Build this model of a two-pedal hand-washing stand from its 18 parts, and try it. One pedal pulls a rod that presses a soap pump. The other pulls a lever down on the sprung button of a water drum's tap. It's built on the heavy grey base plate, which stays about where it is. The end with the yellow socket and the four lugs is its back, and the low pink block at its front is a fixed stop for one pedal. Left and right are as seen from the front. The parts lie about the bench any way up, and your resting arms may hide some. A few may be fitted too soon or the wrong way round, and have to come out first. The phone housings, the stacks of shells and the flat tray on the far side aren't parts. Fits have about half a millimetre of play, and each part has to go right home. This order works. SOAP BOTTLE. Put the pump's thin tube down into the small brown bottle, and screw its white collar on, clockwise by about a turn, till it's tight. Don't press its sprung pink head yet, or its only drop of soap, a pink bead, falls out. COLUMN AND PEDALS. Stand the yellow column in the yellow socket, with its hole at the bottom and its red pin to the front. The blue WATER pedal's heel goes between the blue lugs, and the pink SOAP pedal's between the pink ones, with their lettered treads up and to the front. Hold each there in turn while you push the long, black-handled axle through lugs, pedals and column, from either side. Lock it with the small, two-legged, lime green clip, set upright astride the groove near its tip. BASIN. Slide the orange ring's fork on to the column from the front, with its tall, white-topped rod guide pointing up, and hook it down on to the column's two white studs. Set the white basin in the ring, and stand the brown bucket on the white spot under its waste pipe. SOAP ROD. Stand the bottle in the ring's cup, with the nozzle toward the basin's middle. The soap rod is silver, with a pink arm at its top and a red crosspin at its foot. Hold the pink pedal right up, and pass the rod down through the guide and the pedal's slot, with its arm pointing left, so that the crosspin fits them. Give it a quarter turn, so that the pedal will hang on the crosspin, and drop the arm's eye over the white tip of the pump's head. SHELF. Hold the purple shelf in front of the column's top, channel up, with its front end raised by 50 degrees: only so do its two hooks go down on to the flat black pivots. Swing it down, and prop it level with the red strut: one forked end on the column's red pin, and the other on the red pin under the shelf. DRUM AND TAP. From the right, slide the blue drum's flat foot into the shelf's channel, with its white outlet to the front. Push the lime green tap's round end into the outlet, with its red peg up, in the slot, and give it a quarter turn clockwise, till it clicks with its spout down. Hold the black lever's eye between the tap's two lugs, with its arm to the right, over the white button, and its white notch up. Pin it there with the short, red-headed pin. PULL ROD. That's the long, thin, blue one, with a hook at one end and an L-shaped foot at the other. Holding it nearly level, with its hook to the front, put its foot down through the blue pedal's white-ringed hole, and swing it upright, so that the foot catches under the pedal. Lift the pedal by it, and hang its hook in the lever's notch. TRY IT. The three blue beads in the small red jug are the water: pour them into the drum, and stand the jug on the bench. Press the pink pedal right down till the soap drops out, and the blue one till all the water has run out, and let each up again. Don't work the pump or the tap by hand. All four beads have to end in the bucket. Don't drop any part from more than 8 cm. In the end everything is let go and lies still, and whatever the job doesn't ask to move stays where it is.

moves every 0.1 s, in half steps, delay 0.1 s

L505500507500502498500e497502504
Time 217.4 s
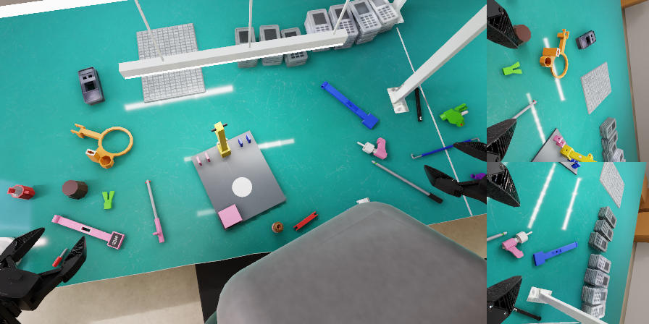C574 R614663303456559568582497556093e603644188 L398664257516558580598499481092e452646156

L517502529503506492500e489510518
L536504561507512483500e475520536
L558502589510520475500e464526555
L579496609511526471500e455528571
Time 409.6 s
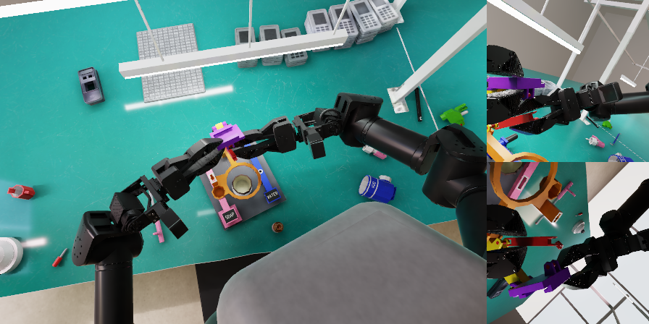C574 R488676307405516475471430565013e598630278 L486659306577512563520589458016e437654185

R497506506
R497506506
R497504506
R497504506
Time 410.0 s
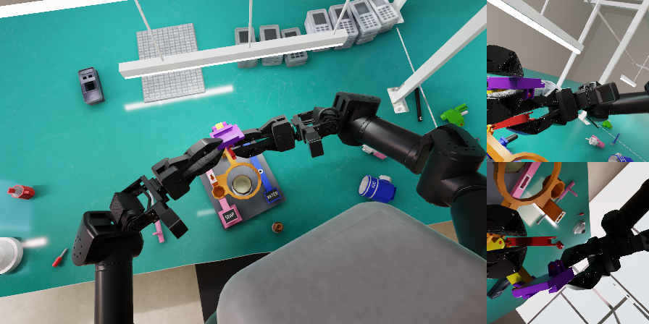C574 R488677308405516475471430565013e595631279 L486659306577512563520589458016e437654185

R497504506
R497506506500498498490
R497506506
R497504506
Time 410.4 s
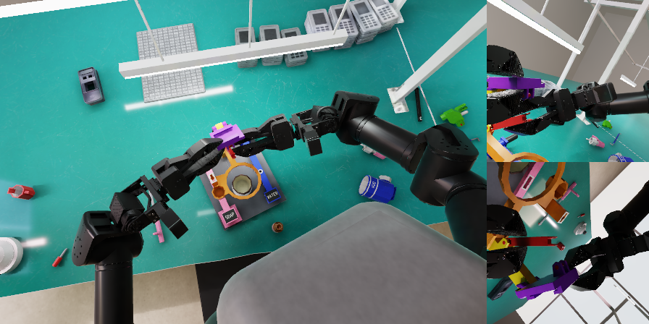C574 R487678309405517474470430565013e592632279 L486659306577512563520589458016e437654185

R499506506
R497506506
R497506506
hold
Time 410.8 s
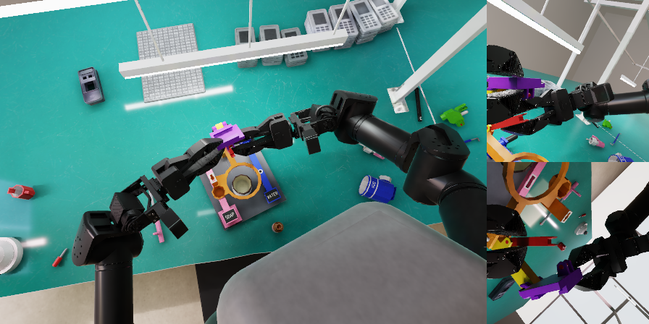C574 R487679310405517474470430565013e589632280 L486659306577512563520589458016e437654185

hold
hold
hold
R499498504487500492490
R499496504476498484490 L500498502498502500490
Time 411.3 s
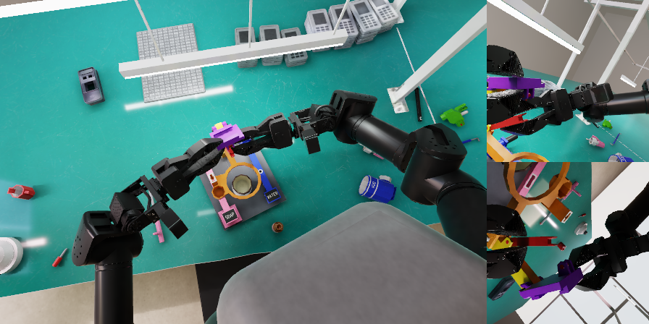C574 R487679311405517473469431566013e589632280 L486659306577512563520589458016e437654185

R498496502472498483490 L500502500504502503490
R497496504472500485490 L502506498509502506490
R500498500485500493490 L503508496515500507490
L501510496519500509490
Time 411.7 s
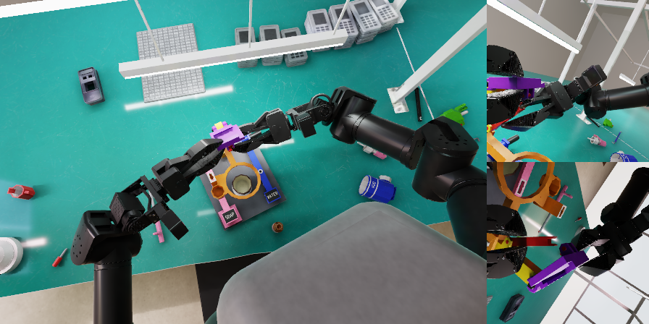C574 R486679312407522469462448577013e592630281 L486659306577511563518591462016e437654186

L498506498511500506490
L498506500511500506490
L500508500515500507490
L498506500511500504490
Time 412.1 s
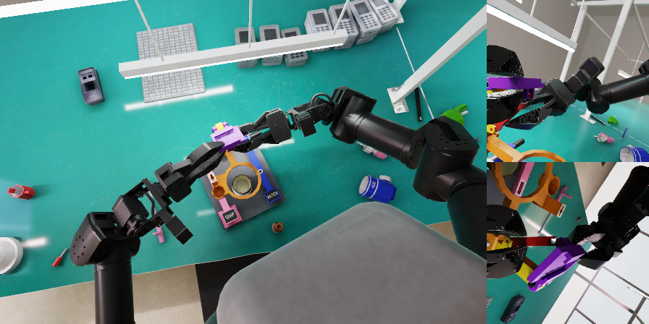C574 R486678312408522469462449577013e592629281 L487661305577508564513595473016e439654186

L498506502511500506490
L498506502513500506490
L498506502509500506490e494498501
L498506502509500506490e490496500
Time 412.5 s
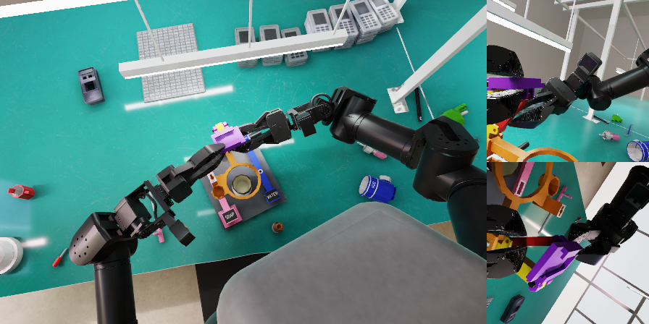C574 R486678311407522469462449577013e592629281 L487662305577505564509598481016e440655187

L500506500511500506490
L500504500508500503490
R500502500502500500490 L500502502506500503490
R500502500504500501490 L500506502509500506490
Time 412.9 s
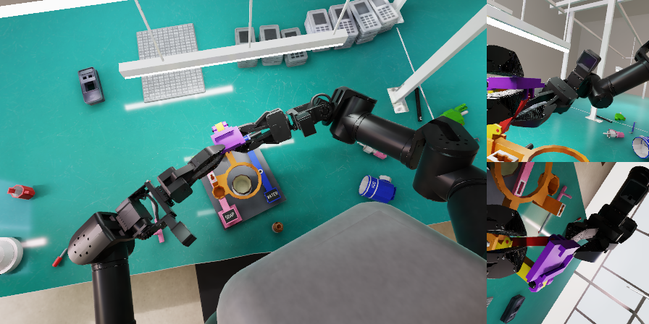C574 R486679311407522469462448577013e592629281 L487663305576504564506599488016e439655187

L500506502511500506490
R500500500504500503490 L500506502509500506490e492496499
L500506500509500506490e488496498
R500502500504500503490 L500506500509500506490
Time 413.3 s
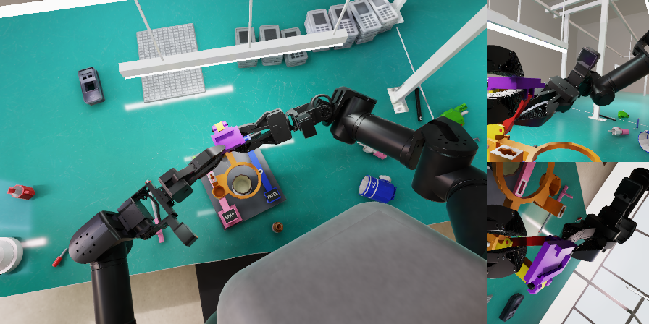C574 R487679311407522469463447576012e592630281 L487664305576502565502600495016e439655187

R500500498506500501490 L500504500508500503490
L500504500508500503490
L500504502
L500504502
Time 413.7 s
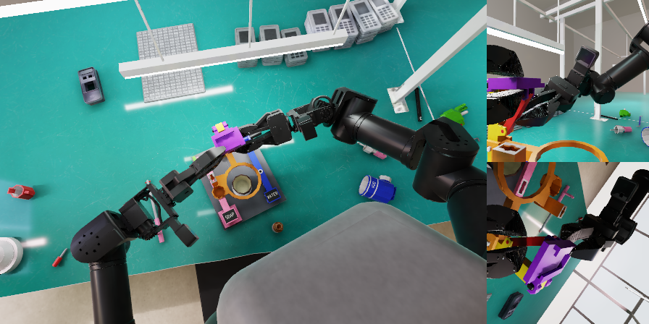C574 R487679311407522470463445575012e592630281 L487665304576499564500600501016e439655187

L500504502
L500504502
L498504502
L500504502
L500504502
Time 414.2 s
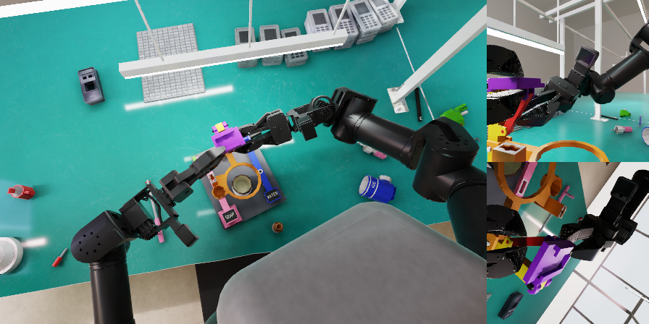C574 R487679311407522470463445575012e592630281 L487665304576499565500600501016e439655187

L500504502
L500504502
L500504502
L500504502
L500504502
L500504502
R500500500500500500516 L500504502
R500500500500500500516 L500504502
R500500500500500500513 L500504502
R500500500500500500506 L498504502
L498504502
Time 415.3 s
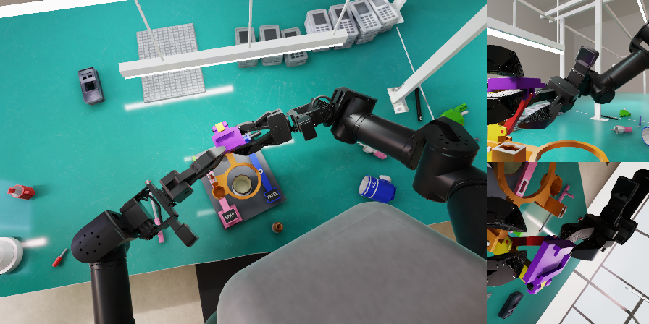C574 R487679311407522470463445575026e592630281 L487665304576499564500600502016e439655187

L498504502
L498504502
L498504502
L498504502
L498504502
L498504502
L498504502
L498504502
L498504502
L498504502
L498504502
L498504502
R517496505e508496499 L498504502
R548488514e522492500 L498504502
R559488520e527490499 L498504502
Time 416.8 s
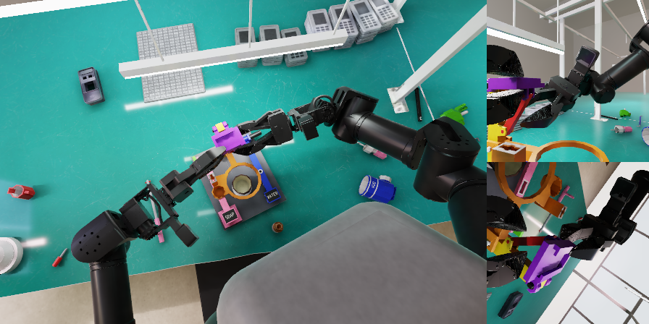C574 R489678312407522470463445575027e593629281 L487665304576499564500600502016e439655187

R534496514e514494500 L498504502
R508500503 L498504502
L498504502
L498504502
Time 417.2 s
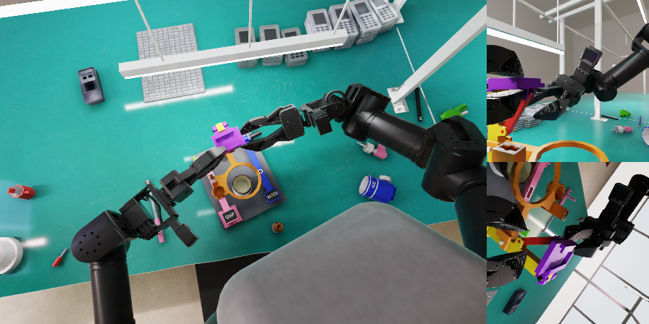C574 R495677314407522470463445575027e596628281 L487665304576499564500600502016e439655187

L498504502
L498504502
L498504502
L498504502
L498504502
L498504502
L498504502
L498504502
L498504502
L498504502
L500502502
L500500500
L500500500500500500524
L500500500500500500524
L498500500500500498521
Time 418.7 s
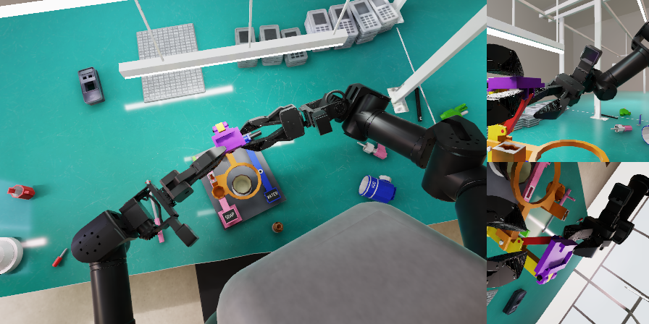C574 R495677314407522470463445575027e596628281 L487665304576500564499600501025e439655187

L500496500500500498509
hold
L500496500
hold
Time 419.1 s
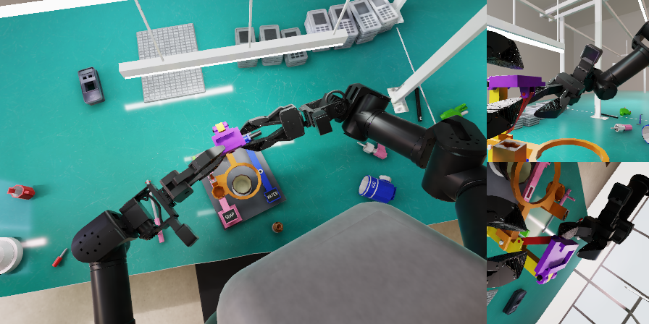C574 R495677314407522470463445575027e596628281 L487666304576500565499600501039e439655187

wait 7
L482500485e492494486
L449500457e473482467
L437504451e468478460
L462506473e482486477
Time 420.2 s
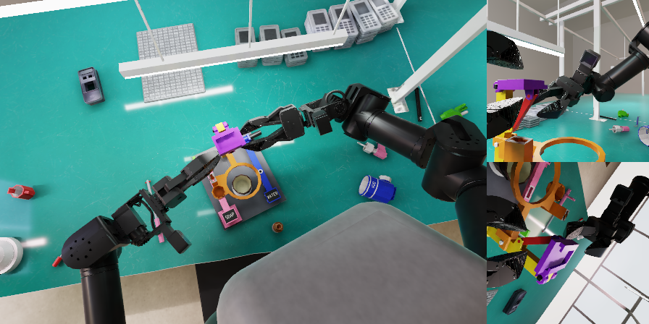C574 R495677314407522470463445575027e596628281 L481665299577499564500600502039e436653184

L489502492
hold
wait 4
R506504503498502498500e504500499
R524514516495506491500e517500493
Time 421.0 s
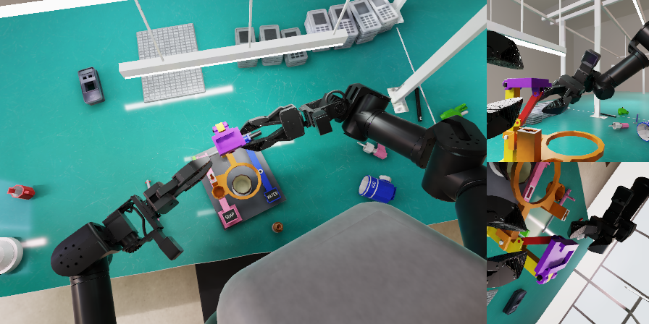C574 R495677314407522470463445575027e597628281 L478665297576499564500600501039e434652182

R549526531491510484500e535502484
R574532539485514479500e549502476
R596532543480518474500e562498470
R618526543476518472500e571492464
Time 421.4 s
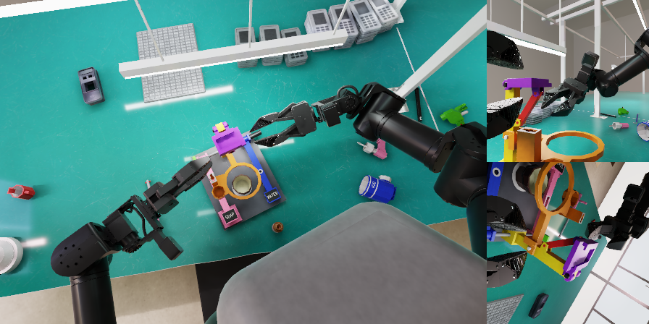C574 R507683320409532475462457582027e604628277 L478665297576499565500600501039e434652182

R634514533475518471500e574486462
R640500524473516471500e574478458
R638486512474512473500e568474459
R625474503477510478500e559472464
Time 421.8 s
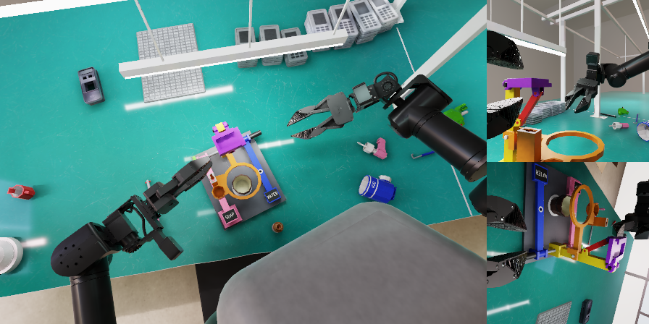C574 R534686326415548477464482592027e619624270 L478665297576499564500600501039e434652182

R608472496481510480500e552472466
R580474494484506485500e539478474
R546482492492502490500e521488485
R517492497e510496492
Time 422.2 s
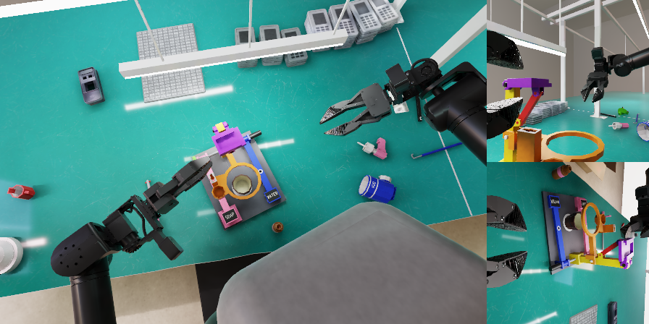C574 R554681325421555474468499595027e628619265 L478665297576499564500600501039e434652182

R505500497
R503504496
R502504498
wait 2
L484510497497498506500e495496493
L441534490490490523500e482484475
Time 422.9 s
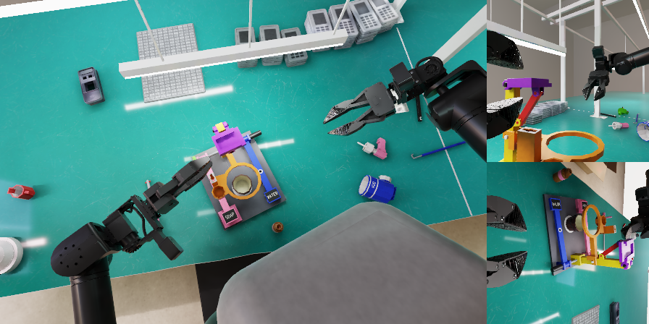C574 R555680325421556474468499595027e629619264 L478665297576500565499600501039e434651181

L384556480481482541500e465468453
L333564467474476556500e451452441
L303554454471474564500e444440438
L300534445470476566500e445432442
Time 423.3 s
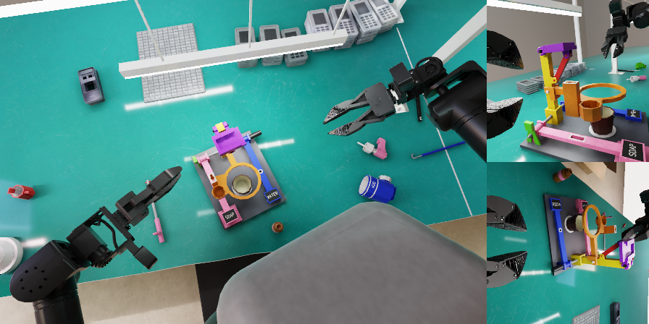C574 R556680325421556474468499595027e629619264 L458676293566528570474596487039e428646174

L318512446473480562500e449434453
L355494457479484549500e461444465
L411488474489490531500e475464479
L465492490496496513500e492484490
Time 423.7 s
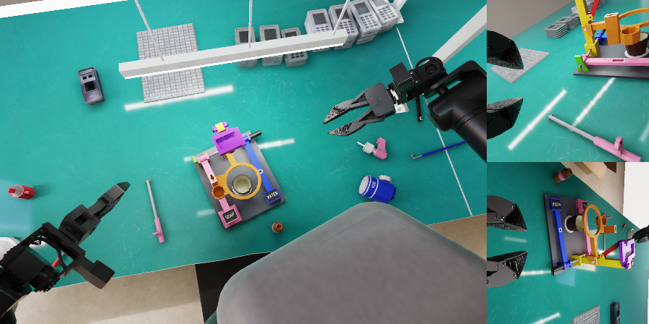C574 R556680325421556474468500595027e629619264 L420680282533565568439570462039e418633164

L494498497
hold
hold
hold
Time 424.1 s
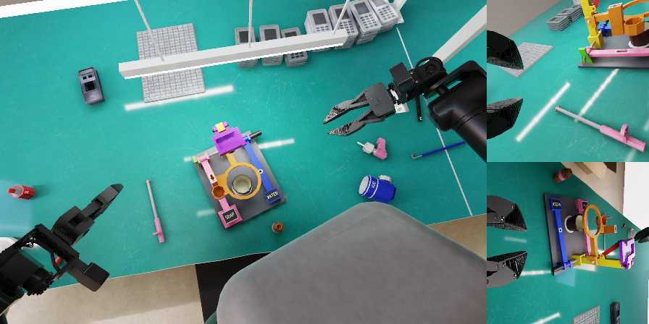C574 R556680325421556474468500595027e629619264 L417679281530567568437567461039e416631163

L456518494495490505500e494494499
L345562467476464524500e481476495
L216598415452436544500e463454494
L303562431466456531500e472466497
L283540394462450534500e470460499
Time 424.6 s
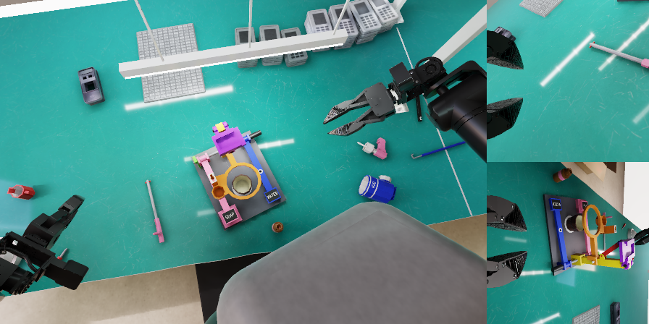C574 R556680325421556474468500595027e629619264 L383692272498582557441545433039e412626162

L209526330447430550500e461446503
L296506376466452535500e473462503
L360484395473464526500e479470504
L379480400476466524500e481474505
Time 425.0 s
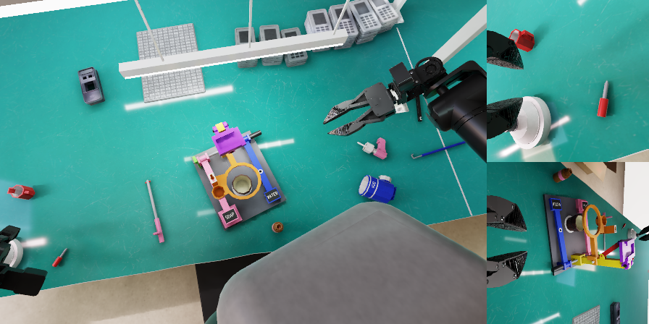C574 R556680325421556474468500595027e629619264 L339695247460588524465510407039e407618163

L429484443487480514500e489484502
L486498487
hold
hold
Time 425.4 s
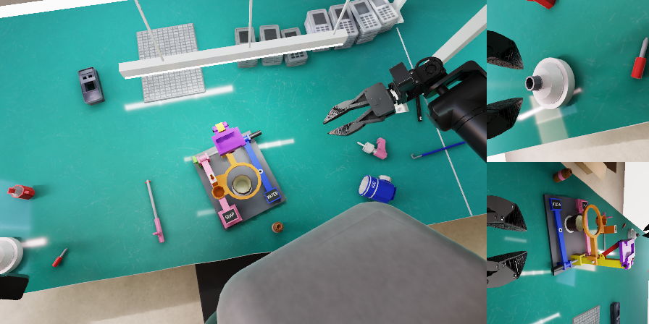C574 R556680325421556474468500595027e629619264 L327693237450586512476499403039e405616163

hold
L496512501500500500510
L489522502500500498510
L487528504500500498508
L487526504
L491522503
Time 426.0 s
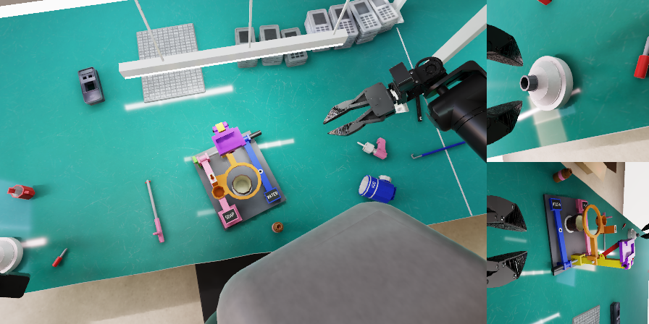C574 R556680325421556474468500595027e629619264 L325697237451586512476500403049e404616165

L489520502
L487522504
L487524504
L487520504
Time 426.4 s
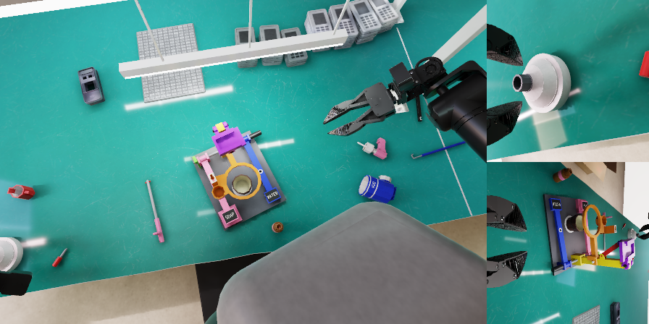C574 R556680325421556474468500595027e629619264 L323702238451586512476500403049e403616168

L489516504
L491514505
L495510503500502500460
L498504502500502500460
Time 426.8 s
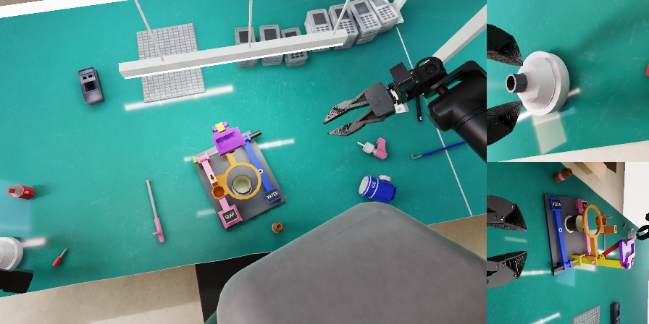C574 R556680325421556474468500595027e629619264 L321705238451586512476500403045e402616170

L498500502500500500460
L507508493498500498475
L507508493498500498475
L507508495498500498475
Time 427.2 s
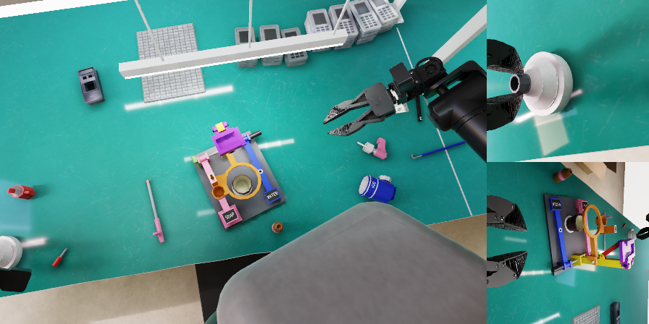C574 R556680325421556474468500595027e629619264 L320704239450586513475500403026e401616171

L507496495
L507484495
L502474498
L495466503
L493462505
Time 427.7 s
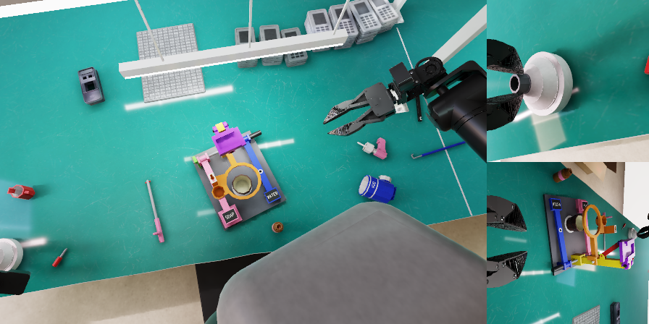C574 R556680325421556474468500595027e629619264 L321702238452587512475499403026e401615170

L493464505
L495474505
L495486505
L495494503
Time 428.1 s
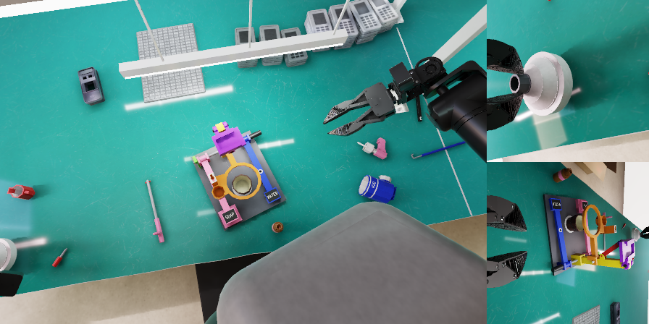C574 R556680325421556474468500595027e629619264 L321697238452587512475499403026e401614169

L495494503
L495494503
L495494505
L497494504
L497496504
L497496504
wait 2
